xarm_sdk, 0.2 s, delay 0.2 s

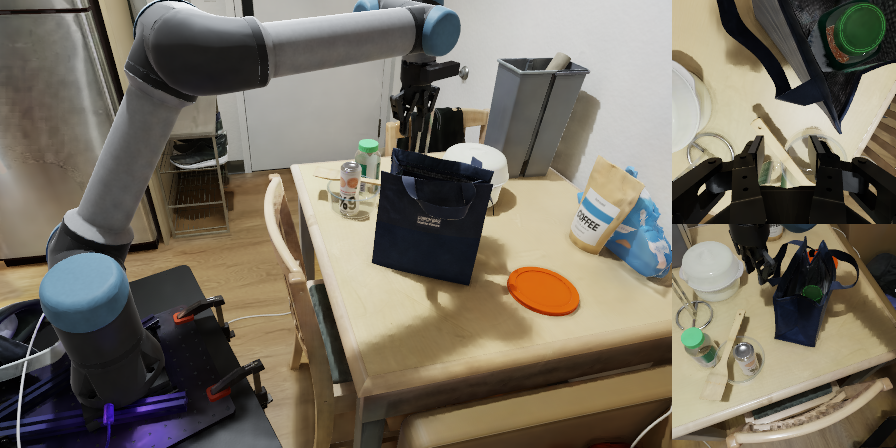R 742 95 290, 3 -1 -100, -100 -3 -3, 40. Camera 55 -607 675, 46 68 -57, 84 -55 2
arm.set_servo_cartesian([741.5, 95.1, 290.2, -178.4, -0.4, -88.2])
arm.set_gripper_position(398)

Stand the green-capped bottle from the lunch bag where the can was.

arm.set_servo_cartesian([734.4, 85.8, 310.0, -178.0, -0.8, -92.2])
